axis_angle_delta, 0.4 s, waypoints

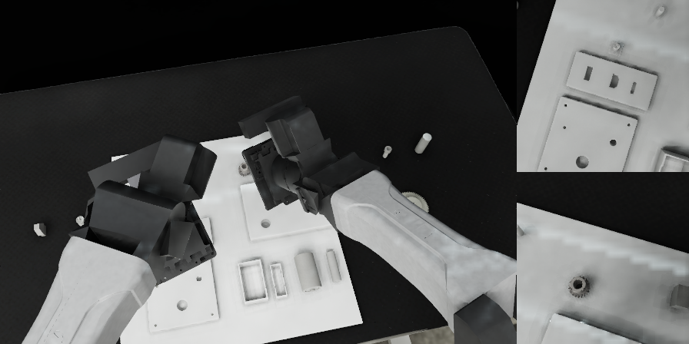R 457 -105 70, 60 19 -78, 29 -96 -1, 49. L 331 66 158, 33 9 -94, 26 -97 0, 43. Camera 145 -1 763, 44 -10 -89, -22 -98 0

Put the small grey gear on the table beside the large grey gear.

right position: 2.8 3.3 -0.8; rotation: 0.03 -0.32 0.95 3.6; gripper: 4.8
left position: 0.0 0.0 0.0; gripper: 4.2
